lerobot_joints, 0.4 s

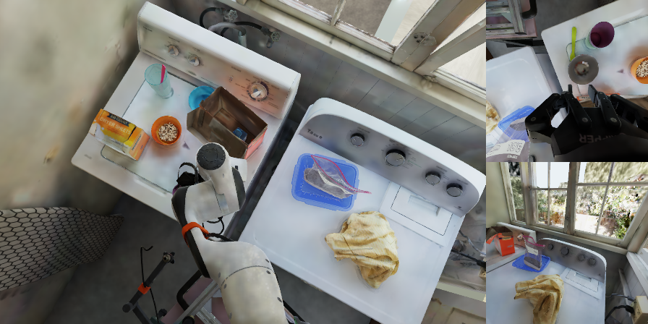R joints 47 0 14 -129 0 129 64, 458 -243 232, -1 2 -100, 100 -5 -1, 39. Camera 279 -180 1375, 14 -14 -98, -71 -71 0
{"j1.pos": 47.5, "j2.pos": 0.2, "j3.pos": 14.4, "j4.pos": -129.4, "j5.pos": -0.4, "j6.pos": 129.3, "j7.pos": 64.1, "grip.pos": 44}

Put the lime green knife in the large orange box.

{"j1.pos": 49.4, "j2.pos": -6.4, "j3.pos": 15.7, "j4.pos": -142.0, "j5.pos": 6.6, "j6.pos": 137.0, "j7.pos": 66.1, "grip.pos": 39}
